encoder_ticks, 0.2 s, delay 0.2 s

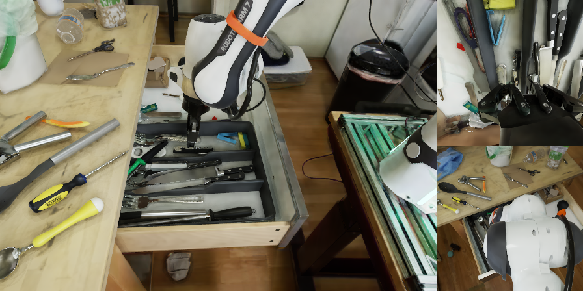R joints -21 37 5 -123 14 165 -34, 554 -149 92, 12 9 -99, -5 100 8, 33. Camera 501 367 666, -4 -65 -76, -100 -1 6
1807,2467,2106,647,2211,3922,1665,33

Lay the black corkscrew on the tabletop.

1813,2569,2101,721,2208,3959,1668,34
